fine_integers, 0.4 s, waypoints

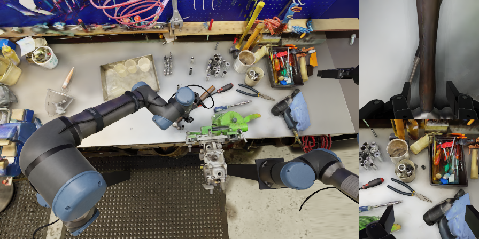R 371 -574 424, 51 2 -86, 3 -100 -1, 88. L 338 -42 40, 1 0 -100, -75 -66 -1, 47. Camera 74 10 985, 25 -4 -97, -6 -100 2
37116,-57379,42423,-30145,-332,-8179,8760,33767,-4173,4028,-28616,12908,-118,4700

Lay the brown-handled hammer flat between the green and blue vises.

37117,-57379,42424,-30145,-331,-8179,8760,33778,-3973,2428,-28641,12781,-56,3574
